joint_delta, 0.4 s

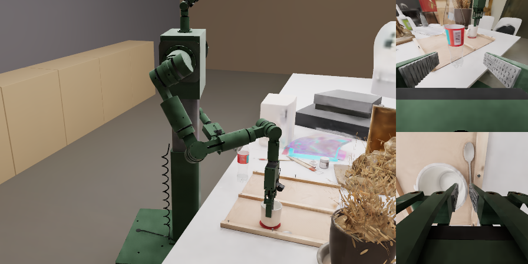R joints 122 -71 60 80 30 -100 -140, 456 -468 84, 0 -1 -100, -27 -96 0, 22. L joints -44 -77 140 -108 30 2 -1, 269 43 128, 52 -77 -38, -83 -56 0, 85. Torso joints 270. Base. Camera 318 -1938 959, -10 93 -34, 99 10 0

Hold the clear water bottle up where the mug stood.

R512502508528509459511501 L467485513517494520494500 B500500500
